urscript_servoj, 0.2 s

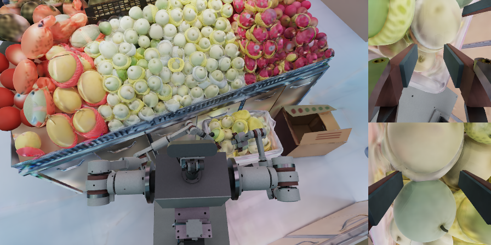R joints 100 -73 -94 -108 22 103 -92, 365 -321 780, 21 9 -97, 95 23 23, 70. L joints -109 -105 154 -75 -37 67 -16, 349 -201 790, -17 -62 -77, -66 -51 55, 34. Camera -199 24 2222, 46 0 -89, -3 -100 -2
servoj([1.7508, -1.2718, -1.6464, -1.8855, 0.3888, 1.7998, -1.6129]) # right
rq_move(26) # right
servoj([-1.9089, -1.8405, 2.6839, -1.3128, -0.6525, 1.1736, -0.2800]) # left
rq_move(143) # left

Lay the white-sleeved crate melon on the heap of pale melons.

servoj([1.7410, -1.2738, -1.6609, -1.8573, 0.3764, 1.7662, -1.6164]) # right
rq_move(20) # right
servoj([-1.8859, -1.8575, 2.6594, -1.2747, -0.6479, 1.1572, -0.2358]) # left
rq_move(145) # left
